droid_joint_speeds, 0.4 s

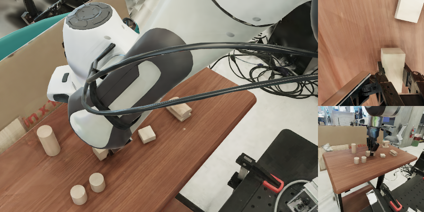R joints 2 30 4 -119 -3 150 -72, 583 65 26, 1 1 -100, -99 17 -1, 30. Camera 199 333 749, 41 -45 -79, -74 -67 0

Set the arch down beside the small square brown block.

[-0.01, 0.00, 0.00, 0.00, 0.00, 0.00, 0.00, 1.00]
